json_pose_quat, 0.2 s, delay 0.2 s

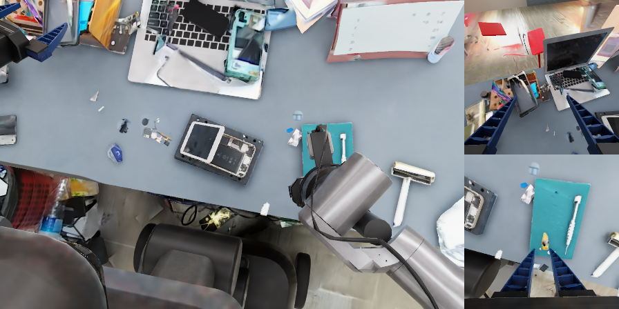R 220 -241 51, 11 4 -99, 32 -95 -1, 29. L 430 315 253, 76 -21 -61, -27 -96 0, 101. Camera 183 -169 863, 9 15 -98, 17 -98 -13
{"right": {"position": [0.220, -0.241, 0.051], "rotation": [0.012, -0.985, -0.162, -0.056], "gripper": 0.029}, "left": {"position": [0.430, 0.315, 0.253], "rotation": [0.059, 0.890, -0.121, 0.436], "gripper": 0.101}}

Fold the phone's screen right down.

{"right": {"position": [0.231, -0.200, 0.096], "rotation": [0.029, -0.962, -0.252, -0.096], "gripper": 0.030}}
